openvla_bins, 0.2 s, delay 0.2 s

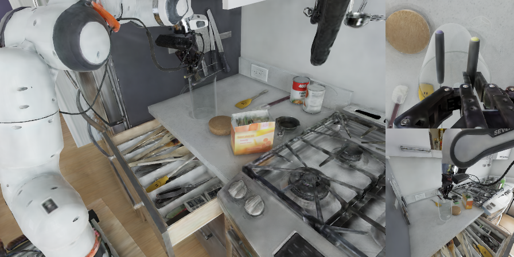R 2 -235 974, 21 72 66, -77 -30 57, 11. Camera 591, -10 -82 -56

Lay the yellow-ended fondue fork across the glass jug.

128 132 131 128 128 128 0
